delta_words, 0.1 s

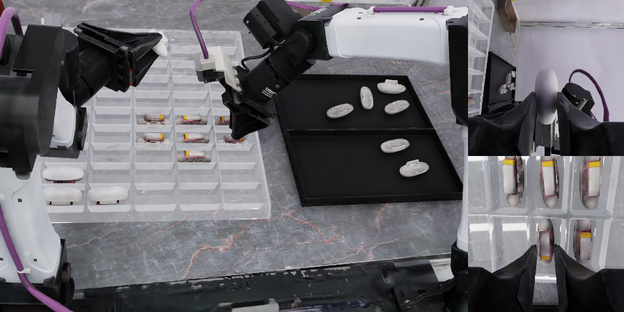R 105 663 607, -56 83 -9, -14 1 99, 21. L -48 533 646, 45 2 89, -1 -100 2, 22. Camera 713, 12 77 63, 99 -16 0

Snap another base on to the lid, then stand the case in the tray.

R right 1 down 9 near 5 tipnear 2 tipright 1 close 1 L right 0 tipaway 0 close 22
